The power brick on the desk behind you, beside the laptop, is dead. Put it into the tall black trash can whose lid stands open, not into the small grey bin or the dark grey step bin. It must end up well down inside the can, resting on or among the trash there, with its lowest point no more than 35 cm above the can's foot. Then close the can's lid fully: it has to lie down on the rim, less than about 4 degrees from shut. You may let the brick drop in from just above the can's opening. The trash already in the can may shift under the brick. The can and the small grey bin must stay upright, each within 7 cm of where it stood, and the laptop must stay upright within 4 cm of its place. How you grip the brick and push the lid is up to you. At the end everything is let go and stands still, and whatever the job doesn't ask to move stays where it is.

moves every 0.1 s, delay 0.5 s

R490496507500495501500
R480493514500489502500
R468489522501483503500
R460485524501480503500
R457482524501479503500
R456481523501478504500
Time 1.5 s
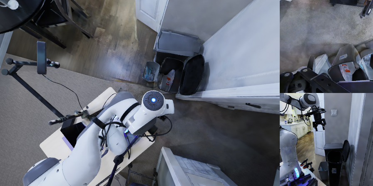C588 R520677225512596476427525563088e418606165

R456480523500478504500
R457480524500478504500
R458480524499478504500
R458480524499478505500
R457480523498478505500
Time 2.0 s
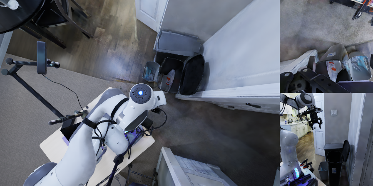C588 R511675232514597479416523549088e418607160

R457479522498478505500
R456479520498477505500
R455479518498477505500
R454479515498477505500
R453479513497476504500
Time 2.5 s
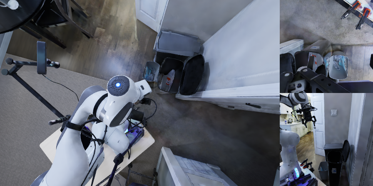C588 R494669243515597483404519522088e420610153

R452480510497476504500
R451480508497476504500
R451480505496476504500
R451480503496476504500
R451480500496476504500
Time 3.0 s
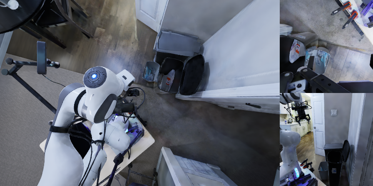C588 R479664251515598486401515494088e425610150

R451480498496476504500
R451481496496477503500
R451481494496477503500
R451482492496477502500
R451482490496477502500
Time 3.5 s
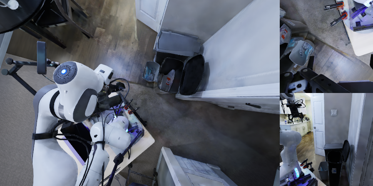C588 R461659254516598488407511464088e429610147

R452483488495477502500
R452483486495477502500
R453484484495477501500
R453484484496477501500
R453485482496478501500
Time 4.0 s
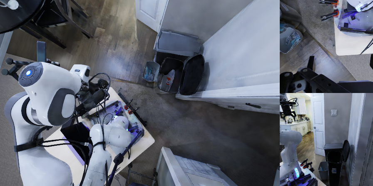C588 R443655253517598489421507439088e434610144

R453485480496478501500
R455486478496478500500
R455486477496478500500
R456487476496479500500
R457487475496479500500
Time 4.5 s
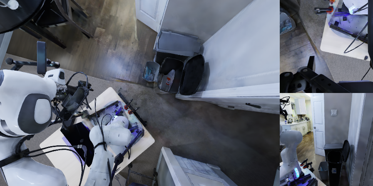C588 R426651248519598491442504419088e439610142

R458488473497479499500
R459489471497480499500
R459490470497480499500
R459490469497480499500
R459491469497480499500
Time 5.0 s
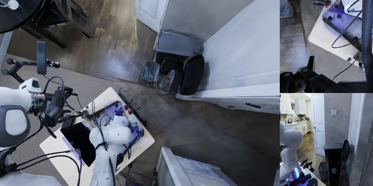C588 R409648240522597494465502406088e443611141

R459491469497480499500
R459492470497481499500
R459493470497481499500
R458494470497481499500
R458494471498481499500
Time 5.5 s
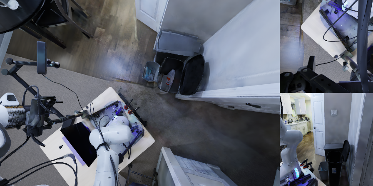C588 R395647230524597500490502401088e446611140

R457495472498481499500
R455496472498481500500
R454497474498481500500
R453498475498481501500
R452499476498480501500
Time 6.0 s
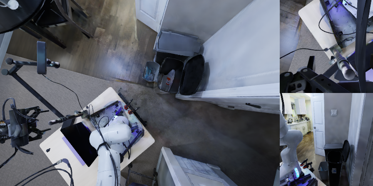C588 R381646220525597505511502401088e448611140

R451500476498481501500
R451501475498481501500
R450502475497481501500
R451503475497481501500
R451505476497481501500
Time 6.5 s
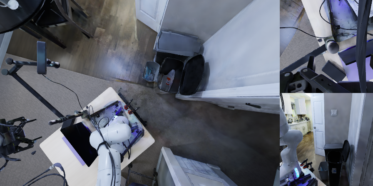C588 R367647209526596510533501406088e448609142

R452507477498482501500
R453509480498482501500
R455514483499482501500
R458518485499482501500
R460520485499483500500
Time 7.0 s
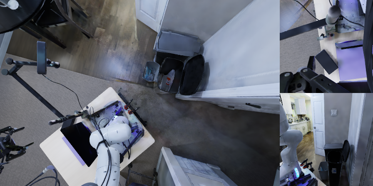C588 R350651198523596516556501417088e444606147

R465526487500484500500
R468530489500485501500
R471533491500486501500
R478539495500488501500
R483544498500489500500
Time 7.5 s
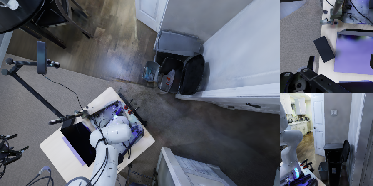C588 R336658189518596519572500431088e440604152

R487546500500490500500
R490547502500491500500
R493548504500492500500
R495548504500493501500
R495549504499493501500
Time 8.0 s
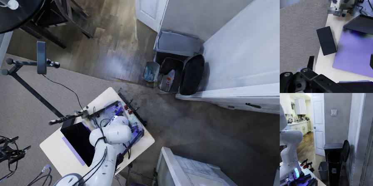C588 R326671183515597521582500443088e435604154

R496550503499494501500
R496550502499494501500
R496550502499494501500
R496550501498494501500
R496550501498494501500
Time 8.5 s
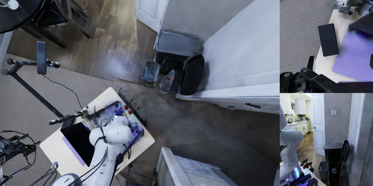C588 R324689183513596523587500451088e433605153

R495550501498495501500
R495550501498495501500
R495549502499495501500
R495535503499496501500
R495531504500496501500
